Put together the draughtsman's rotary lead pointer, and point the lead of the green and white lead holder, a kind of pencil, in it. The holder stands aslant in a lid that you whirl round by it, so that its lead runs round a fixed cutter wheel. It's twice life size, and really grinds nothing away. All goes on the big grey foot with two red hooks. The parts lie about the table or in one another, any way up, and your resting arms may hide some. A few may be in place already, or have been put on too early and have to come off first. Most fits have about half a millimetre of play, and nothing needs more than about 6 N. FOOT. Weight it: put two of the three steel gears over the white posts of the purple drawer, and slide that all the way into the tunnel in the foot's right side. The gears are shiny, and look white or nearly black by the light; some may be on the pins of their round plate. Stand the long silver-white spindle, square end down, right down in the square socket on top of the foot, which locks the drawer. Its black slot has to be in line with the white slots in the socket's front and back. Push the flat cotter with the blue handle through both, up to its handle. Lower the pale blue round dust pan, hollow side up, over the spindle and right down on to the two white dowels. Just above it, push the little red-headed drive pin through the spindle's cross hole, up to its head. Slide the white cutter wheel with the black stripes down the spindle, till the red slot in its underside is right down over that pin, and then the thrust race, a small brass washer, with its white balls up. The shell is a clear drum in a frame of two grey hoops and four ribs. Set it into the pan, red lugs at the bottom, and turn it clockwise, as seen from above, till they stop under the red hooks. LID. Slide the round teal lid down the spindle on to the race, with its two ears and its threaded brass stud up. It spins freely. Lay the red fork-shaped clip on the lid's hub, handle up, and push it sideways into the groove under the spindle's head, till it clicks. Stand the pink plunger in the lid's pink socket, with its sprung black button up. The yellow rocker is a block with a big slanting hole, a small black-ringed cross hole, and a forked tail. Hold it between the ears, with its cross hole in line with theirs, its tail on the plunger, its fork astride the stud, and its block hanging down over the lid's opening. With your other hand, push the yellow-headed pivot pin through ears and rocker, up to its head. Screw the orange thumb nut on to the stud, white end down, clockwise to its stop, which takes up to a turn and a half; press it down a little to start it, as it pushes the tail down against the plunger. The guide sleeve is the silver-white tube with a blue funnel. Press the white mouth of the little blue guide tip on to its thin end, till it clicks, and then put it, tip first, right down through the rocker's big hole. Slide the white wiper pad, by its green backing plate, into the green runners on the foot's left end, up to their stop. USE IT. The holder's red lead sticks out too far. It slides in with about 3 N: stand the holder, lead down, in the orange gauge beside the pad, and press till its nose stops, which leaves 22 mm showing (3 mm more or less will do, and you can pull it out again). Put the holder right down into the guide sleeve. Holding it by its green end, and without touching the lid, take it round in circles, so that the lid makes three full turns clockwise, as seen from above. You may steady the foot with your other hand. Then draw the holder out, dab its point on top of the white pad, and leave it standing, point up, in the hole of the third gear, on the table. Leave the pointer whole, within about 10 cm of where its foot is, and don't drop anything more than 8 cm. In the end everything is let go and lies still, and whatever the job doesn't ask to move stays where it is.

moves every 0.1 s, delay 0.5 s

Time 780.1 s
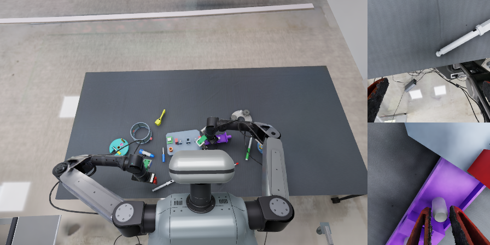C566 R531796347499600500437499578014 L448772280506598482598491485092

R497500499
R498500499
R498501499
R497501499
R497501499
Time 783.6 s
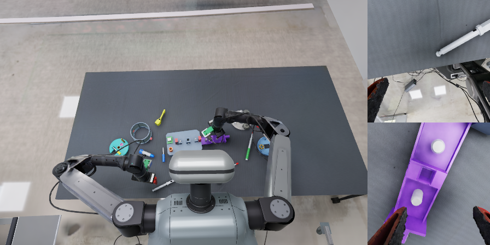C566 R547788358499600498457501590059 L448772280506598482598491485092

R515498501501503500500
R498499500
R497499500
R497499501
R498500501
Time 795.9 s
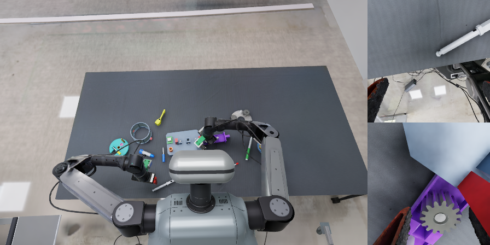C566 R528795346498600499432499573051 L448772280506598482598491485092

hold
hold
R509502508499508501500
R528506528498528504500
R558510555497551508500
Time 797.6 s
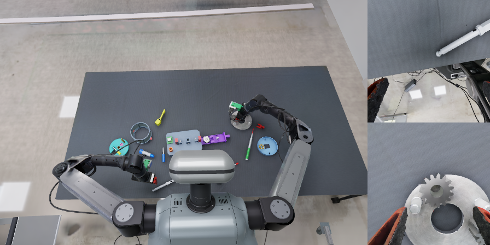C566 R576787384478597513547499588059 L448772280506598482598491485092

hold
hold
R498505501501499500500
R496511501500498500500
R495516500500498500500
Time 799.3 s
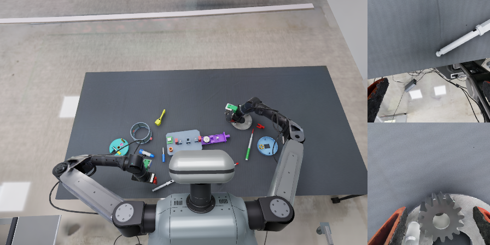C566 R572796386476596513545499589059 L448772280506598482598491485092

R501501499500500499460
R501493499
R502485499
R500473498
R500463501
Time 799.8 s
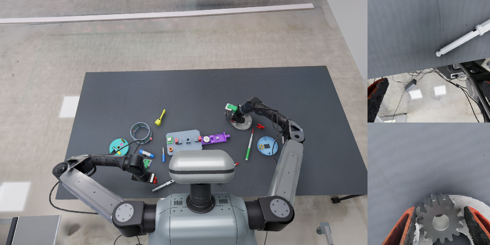C566 R572796386476596513545499589042 L448772280506598482598491485092

R494458496
R488460489
R492473493
R499485501
R503492505
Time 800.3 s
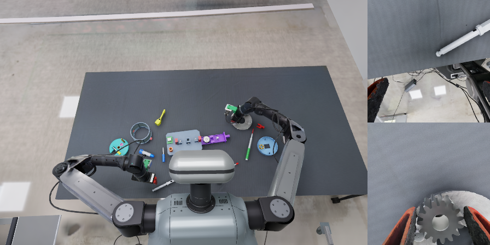C566 R572794384479597512544499590041 L448772280506598482598491485092

R503493504
R501493504
R501494504
R501495503
R500497501
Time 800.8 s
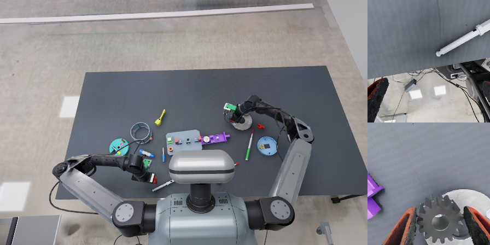C566 R568783379478597512544499590041 L448772280506598482598491485092

hold
hold
hold
hold
R500487500
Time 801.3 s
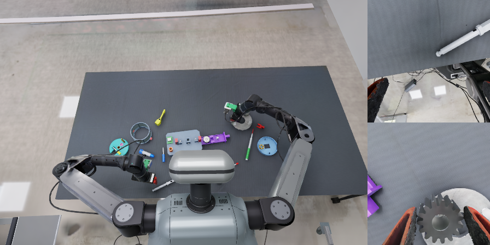C566 R568781380478597513544498590041 L448772280506598482598491485092

R500475500
R500479501
R500490502
R501499499
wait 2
R494504493499495500490
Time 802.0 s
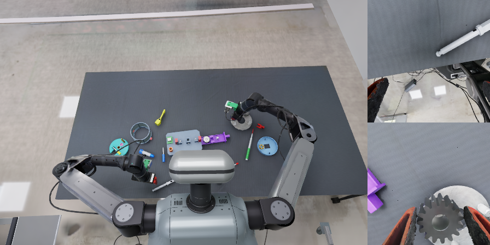C566 R568776380478597513545498590041 L448772280506598482598491485092

R478513478499482500490
R460524458499468499490
R448531441498459500490
R444531434498457502490
R452525440499463503490
R469516458499475502490
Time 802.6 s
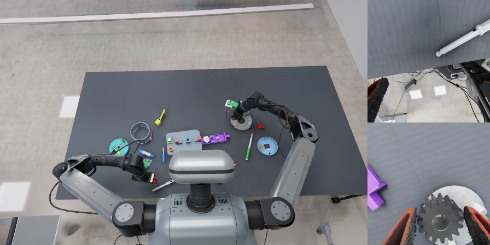C566 R567775379477597512539497592041 L448772280506598482598491485092

R486508480499489501490
R495503495
hold
hold
hold
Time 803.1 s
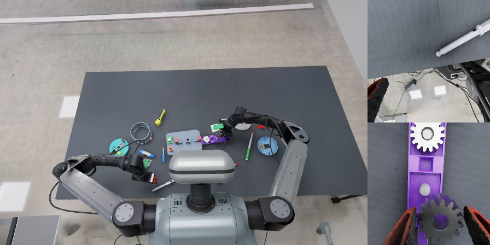C566 R547786353473596495476498597041 L448772280506598482598491485092

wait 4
R500501500
R500502501
R499503501
R499503501
R499503501
R499503501
R499503501
R499503501
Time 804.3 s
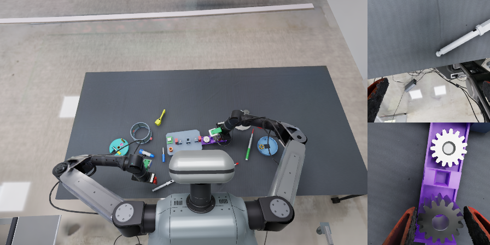C566 R545788350473596493470499595041 L448772280506598482598491485092

R499502501
hold
hold
hold
R500500499
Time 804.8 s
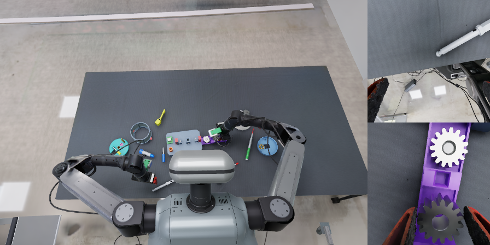C566 R545789350473596493470499595041 L448772280506598482598491485092

R501500499
R501503500
R501506501
R500506500501501500490
R499506500
R500506500
R500505500
R500504499
R500504499
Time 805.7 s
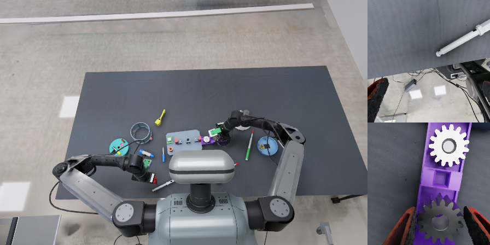C566 R545791350473596493470498595041 L448772280506598482598491485092

R500504500
R500504500
R499504499
R499504499
R499503499
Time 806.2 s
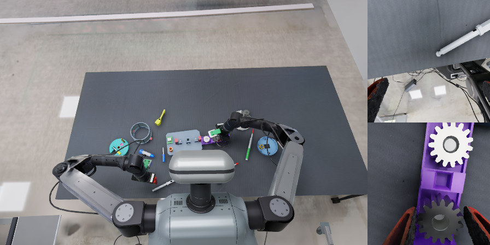C566 R544793350473596494470497595041 L448772280506598482598491485092

R500502500
R500502500
R500502500
R500503499
R499503499
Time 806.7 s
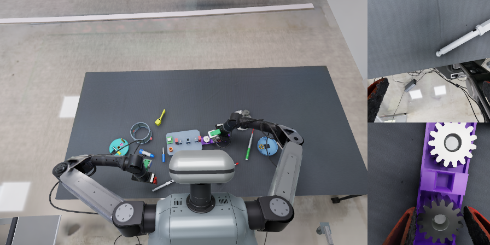C566 R544795350473596494470497595041 L448772280506598482598491485092

R500503500
R500503500
R500504499
R500504500
R500503501
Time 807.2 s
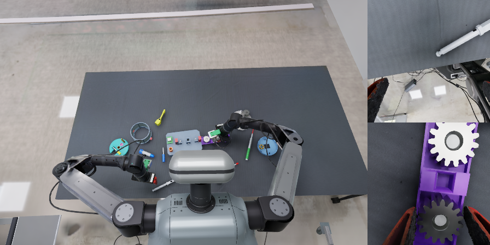C566 R544796350473596494470497596041 L448772280506598482598491485092

R500503501
R500503501
R500503501
R500502501
R500502501
R500503501
R500503501
R500503500
R500505501
R500506501
R500506501
R500507500
R500507500
R500507500
R500507501
R500507500
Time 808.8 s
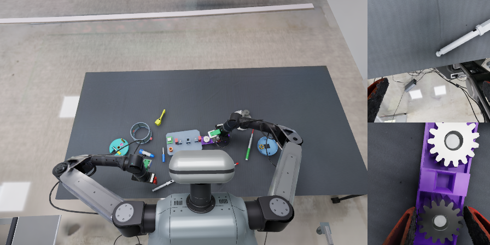C566 R544796351473596494470498596041 L448772280506598482598491485092

R500507500
R500507500
R500507500
R500507501
R500506500
R501506500
R501506500500500500514
R501506500500500500510
R501506499500500500508
R501503496
R501502496
R501503496
R503493497
R506483498
R508470501
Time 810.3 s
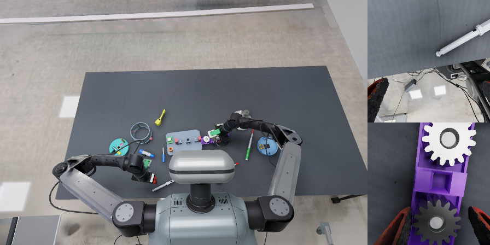C566 R544797352472596495470497595050 L448772280506598482598491485092

R509459506
R507469507
R505484508
R503493505
R502495503
R502495502
R501495502
R501497502
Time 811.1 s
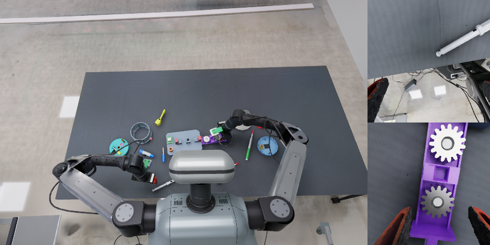C566 R546788351473596493469498595050 L448772280506598482598491485092

R501497502
R500498501
hold
hold
R517502503500504499500
R550505508500511498500
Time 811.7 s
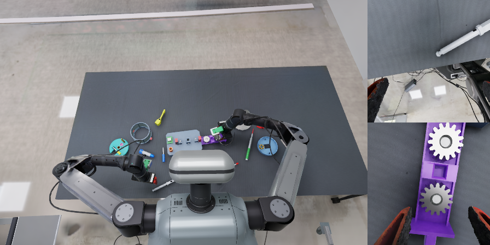C566 R547787351473596494470498595050 L448772280506598482598491485092

R563506509500513498500
R545504505500509498500
R518502501499504499500
hold
R498501500
R498501500
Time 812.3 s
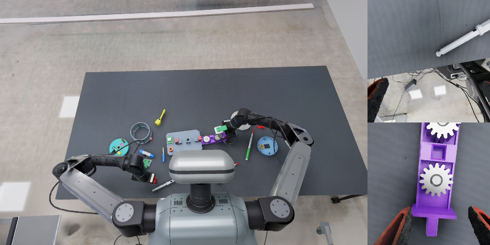C566 R556787353473596496477497597050 L448772280506598482598491485092

R498501500
R498501500
hold
hold
hold
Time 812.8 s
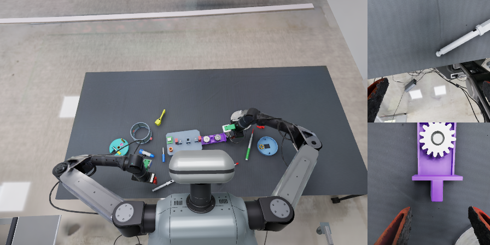C566 R564787355474597497483498598050 L448772280506598482598491485092

hold
R499506500500501500479
R497512500500501500479
R496516499500502500489
R496512499
R497511499
R497513500
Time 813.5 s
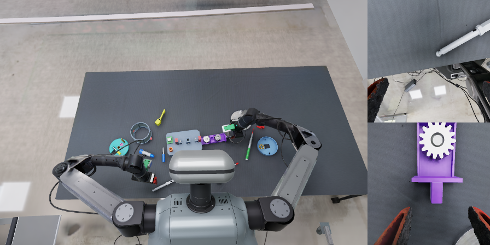C566 R564787355474597497482498598050 L448772280506598482598491485092

R496515500
R495515499
R495514499
R497509499
R499504499
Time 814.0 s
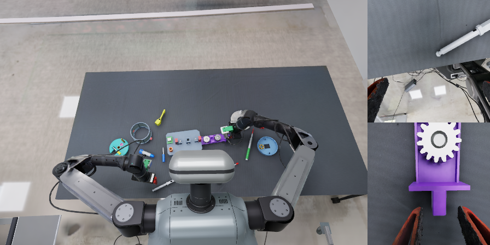C566 R563793354474597497484499599030 L448772280506598482598491485092

R500500501500500500470
R500499501500500500470
R500500501500500500484
R500500501500500500486
R500499501500500500486
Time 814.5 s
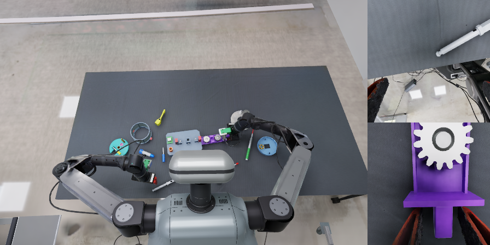C566 R561799354474597497485499599030 L448772280506598482598491485092

R500500501500500500486
R494500500
R488500498
R483500498
R480500499
R476500498
R474500497
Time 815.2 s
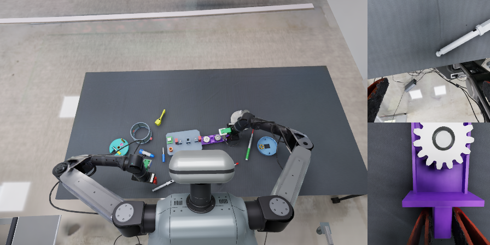C566 R561799354474597496484499599014 L448772280506598482598491485092

R474500496
R474500496
R474500496
R474500496
R474500496
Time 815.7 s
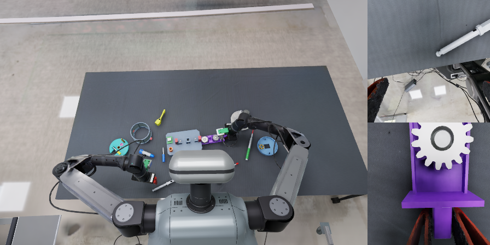C566 R557799353477597497486500599014 L448772280506598482598491485092

R480500496
R480500496
R479500496
R476500496
R475500496
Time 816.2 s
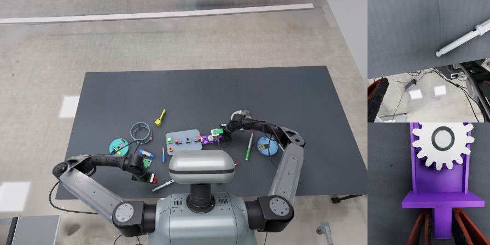C566 R550799352476597497486500599014 L448772280506598482598491485092

R475500495
R477500495
R478500495
R479500496
R484500497
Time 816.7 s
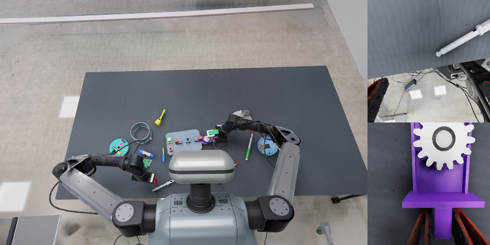C566 R543799351476597497486500599014 L448772280506598482598491485092

R485500496
R486500496
R484500496
R483500495
R484499495
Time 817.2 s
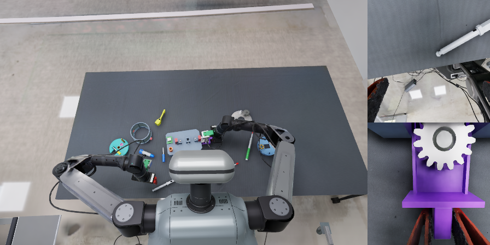C566 R536799350476597497485499599014 L448772280506598482598491485092

R485500495
R486500496
R487500496
R488500496
R489500496
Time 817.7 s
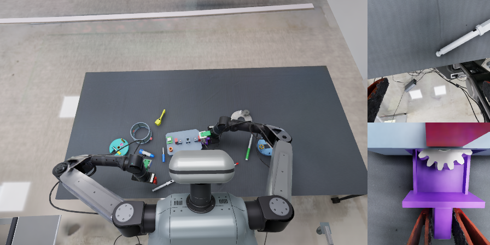C566 R532799349476597497485499599014 L448772280506598482598491485092

R490499496
R490500496
R490500496
R491500496
R491500496
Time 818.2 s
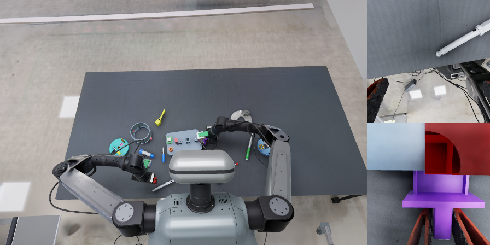C566 R529799348475597497485499599014 L448772280506598482598491485092

R491500496
R491499496
R491500496
R491500496
R491500496
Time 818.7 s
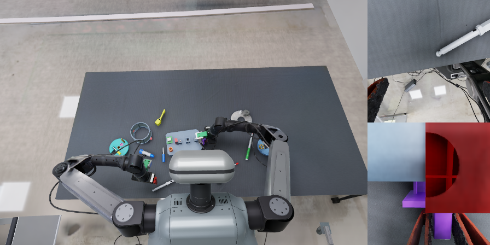C566 R527799348475597497485499599014 L448772280506598482598491485092

R491500496
R491500496
R491500496
R492500496
R493500496
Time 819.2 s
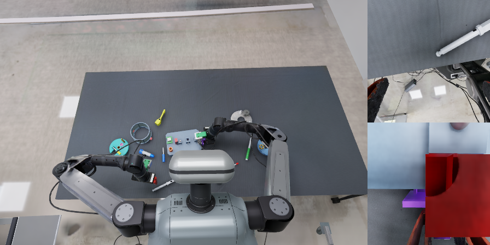C566 R526799348475597497485499599014 L448772280506598482598491485092

R494500497
R495500497
R496500497
R497500498
R498500499
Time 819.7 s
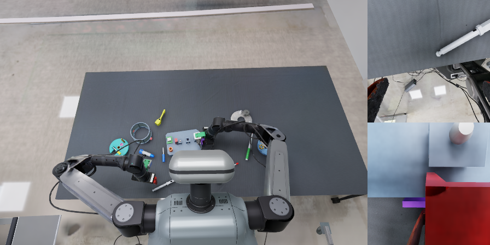C566 R525799348475597497485499599014 L448772280506598482598491485092

hold
R498500499
R497500499
R496500499
R496500499
R496500499
R496500499
R496500498
R496500498
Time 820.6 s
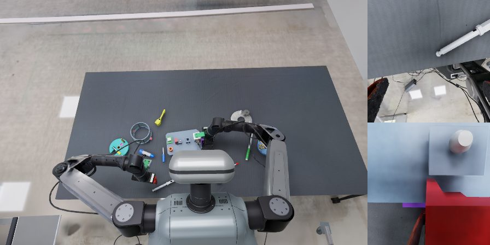C566 R524799347475597497485499599014 L448772280506598482598491485092

R496500498
R496500498
R496500498
R496500498
R496500498
R497500498 L500494500500500500460
R498500499 L500488500500500500460
R499500500 L500485500500500500460
R500500500 L500485499500500500469
R500500500 L501485500500501500482
L501490500500501499494
R500499500500500500514 L501490500
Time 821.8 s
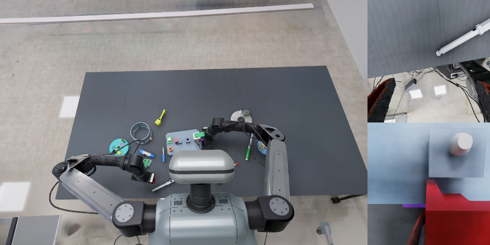C566 R524799347475597497485499599014 L448771280506598482598491485068

R500500500500500500510 L501487498
R501500500500500500507 L500485499
R506500501 L500485499
R505500502 L500485500
R505500502 L501485500
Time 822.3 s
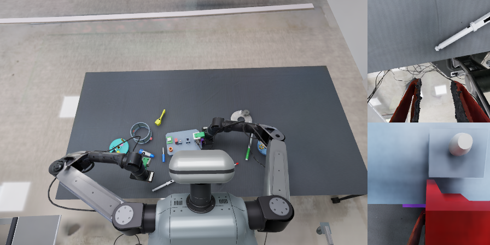C566 R524799347475597497485499599014 L448765281506598482598491484029

R504499501 L500485499
R502499501 L500485499
R505487502 L500467499
R508475501 L501449499
R516462504 L501444502
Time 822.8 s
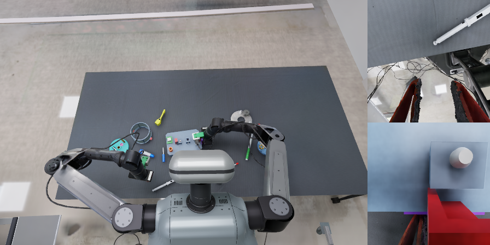C566 R522799347474596497484499599023 L448757280506598482598491484029

R523457505 L501447502
R523469506 L501469503
R520481507 L501491503
R517489504
R515491502
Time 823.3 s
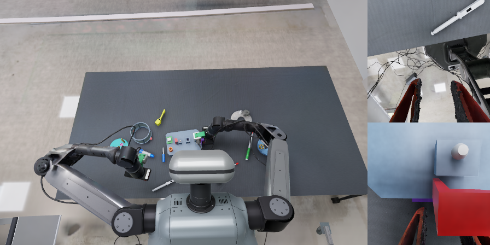C566 R524794346474596496484500599023 L448740279506598481598491484029

R515491502
R514491502
R513492502
R511493502
R510493501
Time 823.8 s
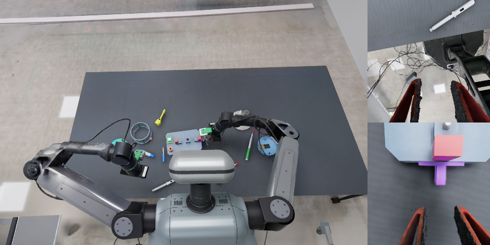C566 R532783347474597497485499599023 L447729280507598482598491485029

R510493501
R509494501
R508495501
R507495501
R507495501
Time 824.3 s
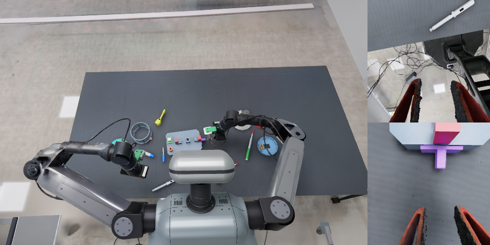C566 R538780348474597497485499599023 L448729280507598482598490485029

R506495501
R506496501
R505497501
R505497501
R504497500
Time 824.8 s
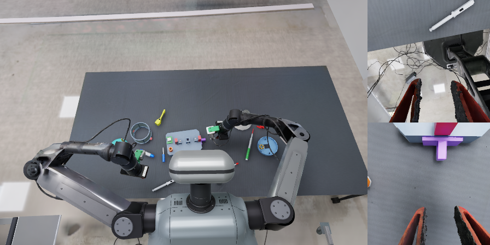C566 R541778348474597497485499599023 L448729280507598482598490485029

R503497500
R503497500
R503497501
R503497501
R503497501
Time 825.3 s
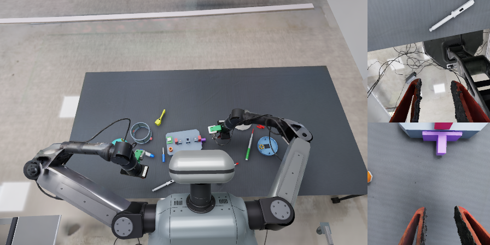C566 R543776348474597497485499599023 L448729280507598482598490485029

R503497500
R503497500
R503498500
R504498501
R503497501
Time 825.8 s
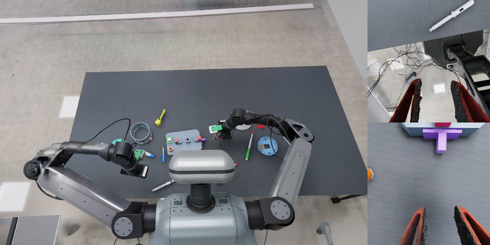C566 R545775348474597497485499599023 L448729280507598482598490485029

R503497501
R502498500
R502499500
hold
hold
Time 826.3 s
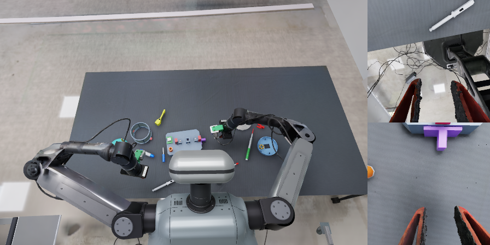C566 R546775348474597497485499599023 L448729280507598482598490485029

hold
L501500497499499500500
L504501491494496499500
L508503482487493497500
L512502474480488496500
L515499468473484495500
L519494465468481495500
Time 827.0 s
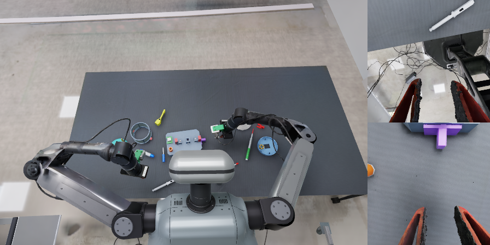C566 R547774348474597497485499599023 L448729280507598482598490485029

L523487465463477496500
L526480469458475498500
L528474477453473500500
L530469489448471502500
L530468503445470505500
